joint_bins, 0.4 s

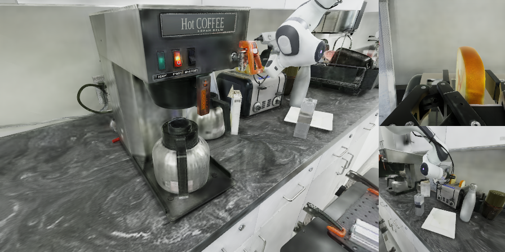R joints 29 20 -40 -115 159 148 29, 752 -106 244, 98 -1 -22, -1 -100 1, 50. Camera 57 638 418, 76 -44 -48, -52 -85 -3

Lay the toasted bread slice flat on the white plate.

122 127 134 129 125 129 127 1
